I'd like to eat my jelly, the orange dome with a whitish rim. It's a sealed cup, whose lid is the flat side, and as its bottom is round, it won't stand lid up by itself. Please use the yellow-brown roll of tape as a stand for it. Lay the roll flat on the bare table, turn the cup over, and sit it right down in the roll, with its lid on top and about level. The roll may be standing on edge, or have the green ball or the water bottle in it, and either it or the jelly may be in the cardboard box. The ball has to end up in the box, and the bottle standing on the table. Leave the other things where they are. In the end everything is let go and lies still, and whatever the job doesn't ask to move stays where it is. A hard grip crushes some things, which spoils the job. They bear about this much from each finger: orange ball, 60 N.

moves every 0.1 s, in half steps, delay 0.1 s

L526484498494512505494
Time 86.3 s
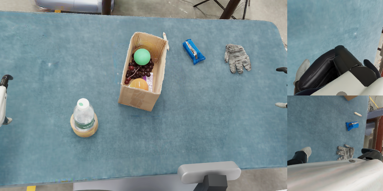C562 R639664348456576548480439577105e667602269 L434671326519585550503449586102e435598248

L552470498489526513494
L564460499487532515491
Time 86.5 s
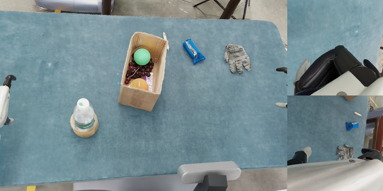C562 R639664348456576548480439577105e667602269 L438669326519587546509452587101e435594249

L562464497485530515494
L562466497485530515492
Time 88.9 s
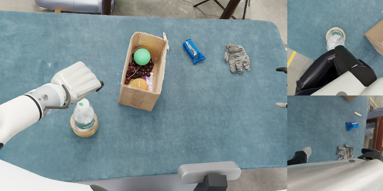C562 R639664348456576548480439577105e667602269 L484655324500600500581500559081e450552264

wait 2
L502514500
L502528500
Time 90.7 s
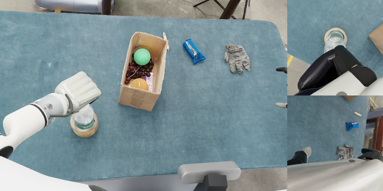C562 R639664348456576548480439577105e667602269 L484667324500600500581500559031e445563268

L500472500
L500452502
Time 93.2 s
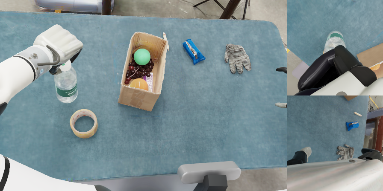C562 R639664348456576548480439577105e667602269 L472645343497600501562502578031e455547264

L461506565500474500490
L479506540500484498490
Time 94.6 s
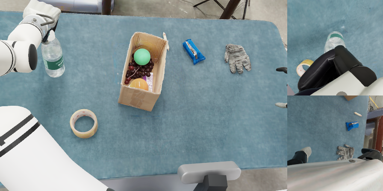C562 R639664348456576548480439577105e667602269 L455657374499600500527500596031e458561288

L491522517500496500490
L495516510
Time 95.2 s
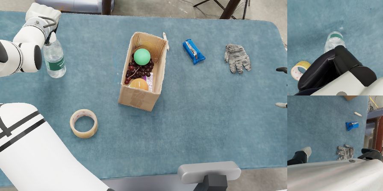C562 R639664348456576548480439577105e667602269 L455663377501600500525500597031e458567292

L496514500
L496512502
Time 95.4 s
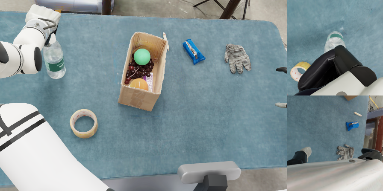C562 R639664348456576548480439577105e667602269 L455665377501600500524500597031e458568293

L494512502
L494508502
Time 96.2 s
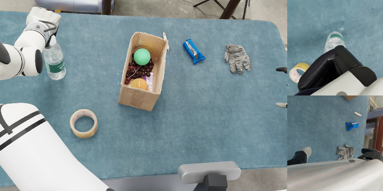C562 R639664348456576548480439577105e667602269 L454667377500600500524500597031e458569293

L498500500500500500540
L500500500500500500540
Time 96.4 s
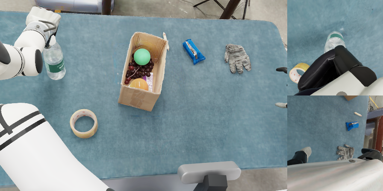C562 R639664348456576548480439577105e667602269 L454667377500600500524500597032e458569293

L500500500500500500528
L500504496498500500508
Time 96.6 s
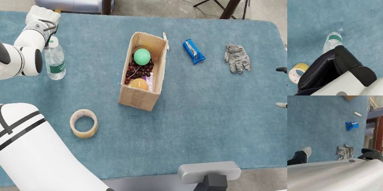C562 R639664348456576548480439577105e667602269 L454666378500600501524499597056e458569293

L500504496
L500504496
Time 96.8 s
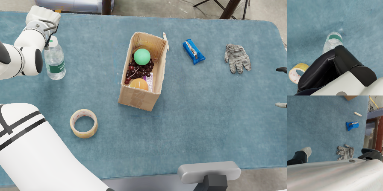C562 R639664348456576548480439577105e667602269 L454666378500600500524500597058e458569293

hold
L500488498
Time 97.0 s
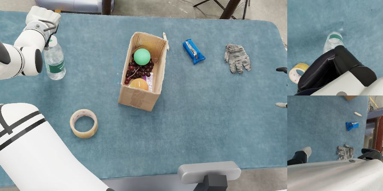C562 R639664348456576548480439577105e667602269 L454666377500600500524500597058e458569293

L500474498
L500450502
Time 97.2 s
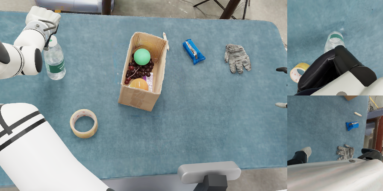C562 R639664348456576548480439577105e667602269 L454665377500600500524500597058e458568293

L502436502
L502420502
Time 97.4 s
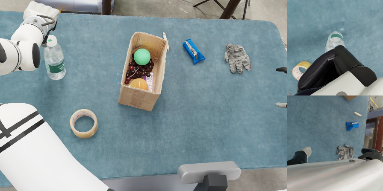C562 R639664348456576548480439577105e667602269 L454660377500600499524501597058e459564291

L502414500
L502446500
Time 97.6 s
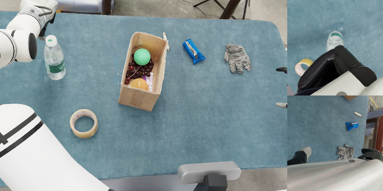C562 R639664348456576548480439577105e667602269 L454652377500600500524500597058e459559288

L502482502
L502506496
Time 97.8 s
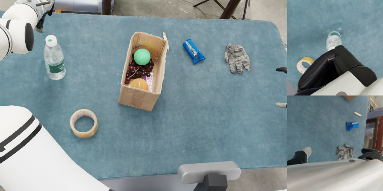C562 R639664348456576548480439577105e667602269 L454647378500600501524499597058e460556286

hold
hold
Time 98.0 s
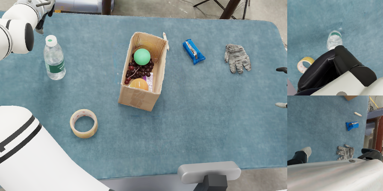C562 R639664348456576548480439577105e667602269 L454647377500600500524500597059e460556286

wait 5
R471500510492498495495
R442502517485496493495
R426498522483492493500
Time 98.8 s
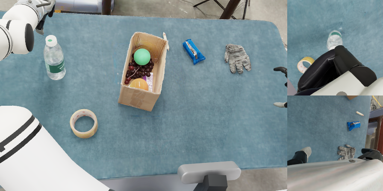C562 R636665349458579545478443579104e666600271 L454647377500600500524500597059e460556286

R453498516488496495500
R453498516488496497500
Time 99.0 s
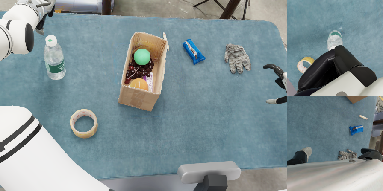C562 R630665350459582541475447581103e666597273 L454647377500600500524500597059e460556286

R442504517485496493500
R424498522483494493500
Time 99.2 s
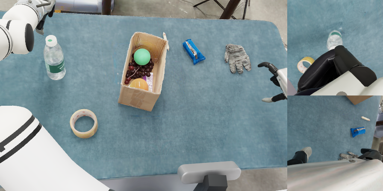C562 R625665352461585536473452583103e665594276 L454647377500600500524500597059e460556286

R449498514488496497500
R449498514488496497495
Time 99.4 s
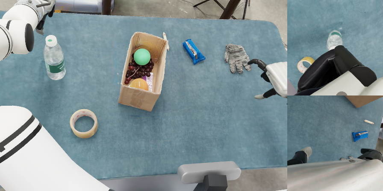C562 R618665354462587530470457585103e664591280 L454647377500600500524500597059e460556286

R443504515485498493495
R420496518485494493500
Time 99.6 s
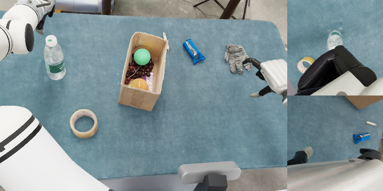C562 R614666356465590526469462587098e663590283 L454647377500600500524500597059e460556286

R447498512490496497500
R447498512488496497500
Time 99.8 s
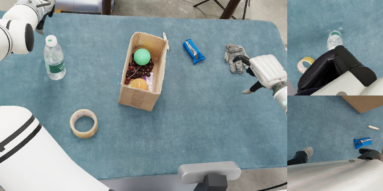C562 R607666357466592521466467588097e660588287 L454647377500600500524500597059e460556286

R441504513485498493500
R418498515484494495500
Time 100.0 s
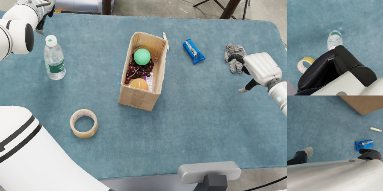C562 R602667358469594517465472590097e658587291 L454647377500600500524500597059e460556286

R445500510488496497500
R445502508488496497495
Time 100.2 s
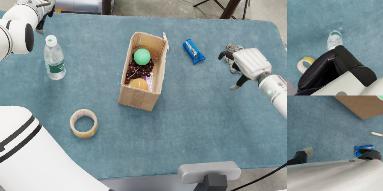C562 R597666360470595512464477590097e655585295 L454647377500600500524500597059e460556286

R437504511487498493495
R417500511484496495500
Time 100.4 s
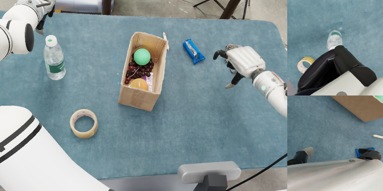C562 R591667361473596507463483591093e650583300 L454647377500600500524500597059e460556286

R441500505488498497500
R447500508490498497500
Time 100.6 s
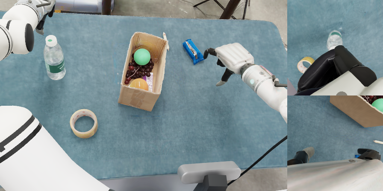C562 R584667362474597502461488591092e644581305 L454647377500600500524500597059e460556286

R439504511486498495500
R419502511484496495500
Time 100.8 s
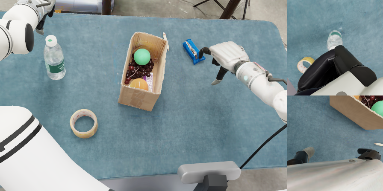C562 R579668363476597498461493592092e639580308 L454647377500600500524500597059e460556286

R443500505490498495500
R444502503490498495500
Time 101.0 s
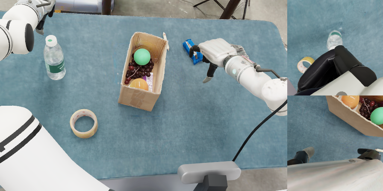C562 R572668364478597493460498592092e632578311 L454647377500600500524500597059e460556286

R437506507486500495500
R419504507484498495500
